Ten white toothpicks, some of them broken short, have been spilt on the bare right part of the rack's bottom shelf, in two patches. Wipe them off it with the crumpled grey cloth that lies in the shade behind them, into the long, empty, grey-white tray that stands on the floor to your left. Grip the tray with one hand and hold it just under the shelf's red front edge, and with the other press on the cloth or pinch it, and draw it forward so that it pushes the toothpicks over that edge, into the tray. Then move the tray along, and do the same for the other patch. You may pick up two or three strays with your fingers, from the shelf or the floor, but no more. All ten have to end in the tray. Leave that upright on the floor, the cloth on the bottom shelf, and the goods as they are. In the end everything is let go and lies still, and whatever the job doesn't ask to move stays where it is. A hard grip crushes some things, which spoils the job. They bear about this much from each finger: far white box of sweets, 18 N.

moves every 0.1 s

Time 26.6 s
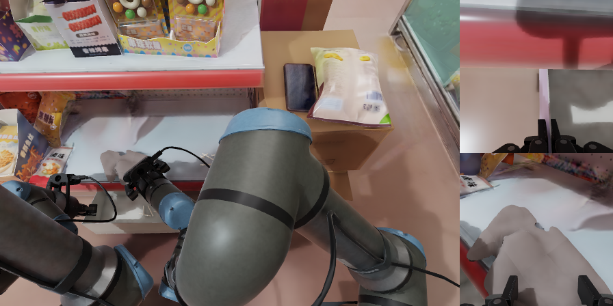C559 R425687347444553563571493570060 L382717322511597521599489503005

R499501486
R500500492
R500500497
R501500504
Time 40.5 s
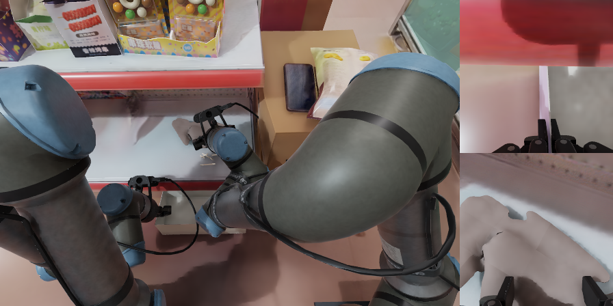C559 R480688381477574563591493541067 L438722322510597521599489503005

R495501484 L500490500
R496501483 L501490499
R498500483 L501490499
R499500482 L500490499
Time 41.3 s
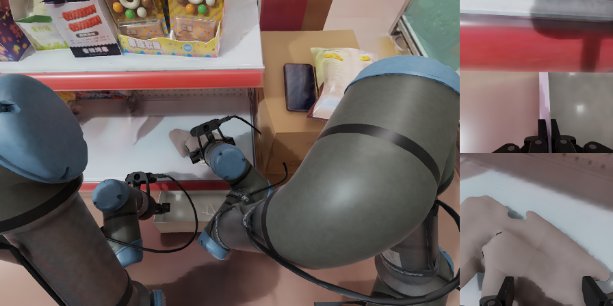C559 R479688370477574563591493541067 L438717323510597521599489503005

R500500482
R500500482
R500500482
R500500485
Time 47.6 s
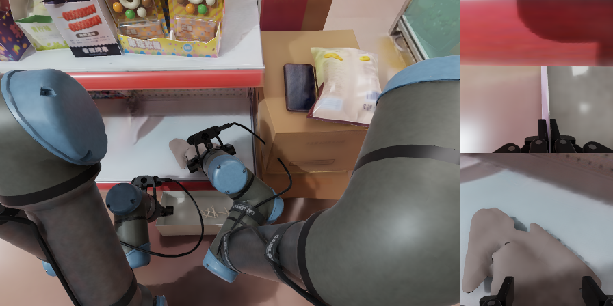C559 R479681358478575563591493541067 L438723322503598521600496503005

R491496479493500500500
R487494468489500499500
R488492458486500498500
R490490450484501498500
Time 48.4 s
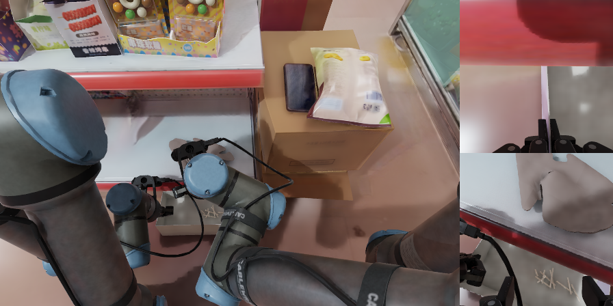C559 R476675326486593534593500538067 L438723322503598521600496503005

R512487454488504495500
R511489464491503496500
R507493477494502498500
R504497490497501499500
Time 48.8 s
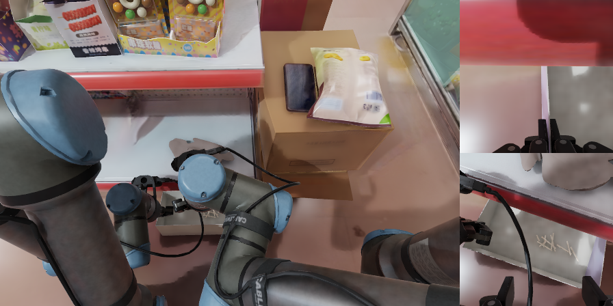C559 R479671315491596525594500534067 L438723322503598521600496503005

R501499497
hold
hold
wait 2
L500500500500500500540
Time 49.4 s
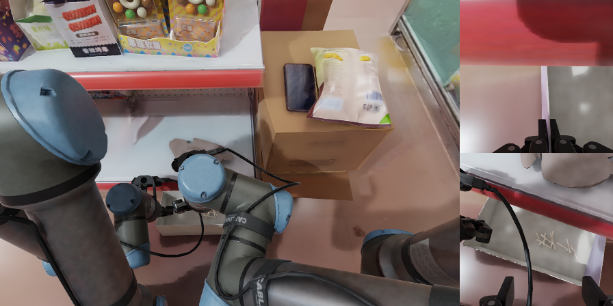C559 R479671314491597524594500534067 L438723322503598521600496503006

L500500500500500500540
L500500500500500500540
L500500500500500500532
L500500500500500500520
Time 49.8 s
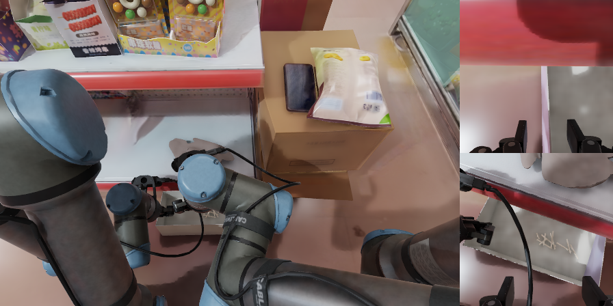C559 R479671314491597524594500534067 L438723322503598521600496503047

L500500500500500500508
hold
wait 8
L500494500
L500488499
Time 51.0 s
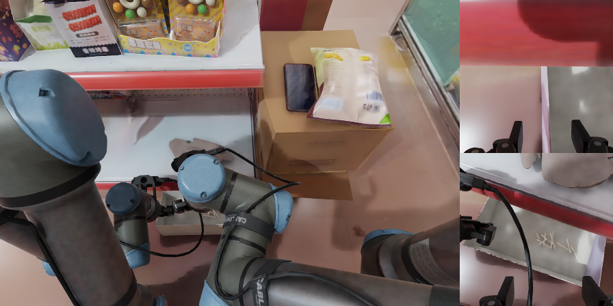C559 R479671314491597524594500534067 L438721322503598521600496503051

L500483499
L501487498
L500487499
L500486498
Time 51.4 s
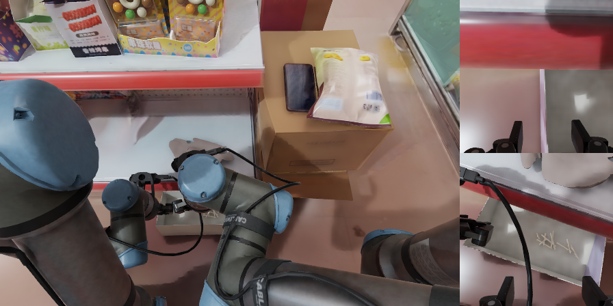C559 R479671314491597524594500534067 L438716322503598521600496503051

L500483498
L500484498
L500484499
L500484499
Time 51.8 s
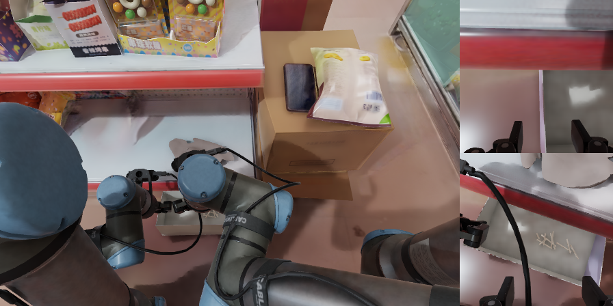C559 R479671314491597524594500534067 L438710322503598521600496503051

L500484499
L500485499
L500485499
L499491500
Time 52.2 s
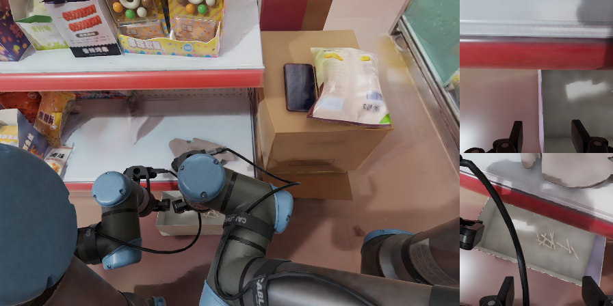C559 R479671314491597524594500534067 L438705321503598520600496503051

L499496500
hold
hold
hold
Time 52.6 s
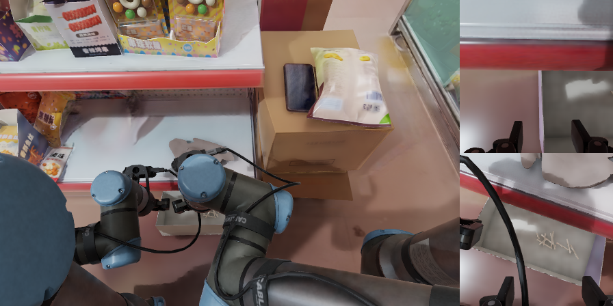C559 R479671314491597524594500534067 L438704321503598521600496503051

hold
hold
hold
hold
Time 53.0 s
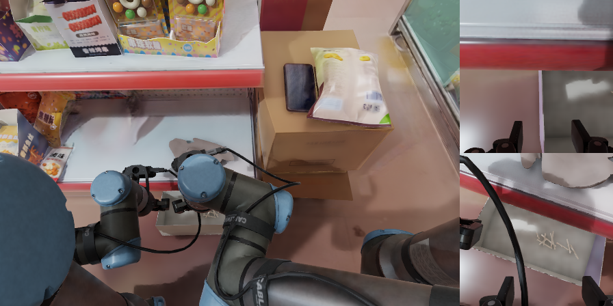C559 R479671314491597524594500534067 L438704321503598521600496503051

hold
hold
hold
hold
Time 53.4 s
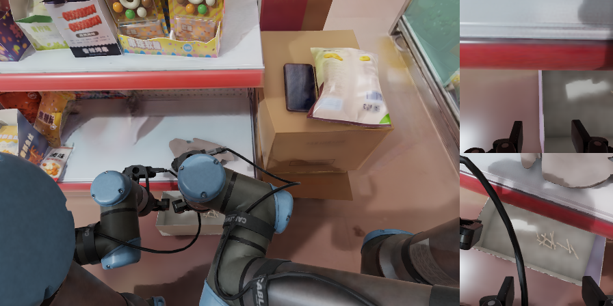C559 R479671314491597524594500534067 L438705321503598521600496503051

done
